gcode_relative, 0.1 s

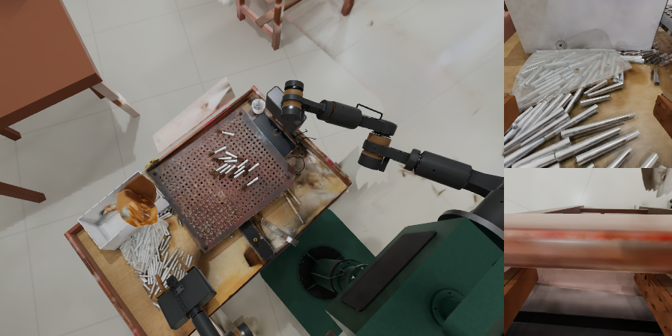R 586 -163 32, 10 -3 -99, -100 -3 -10, 53. L 436 428 76, 93 1 -36, 0 -100 -3, 72. Camera 316 202 1016, 20 -17 -96, -65 -76 0

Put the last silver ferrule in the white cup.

T1 G91 G1 X0.3 Y0.1 Z-1.8 A0.0 B0.0 C0.0 S51.1
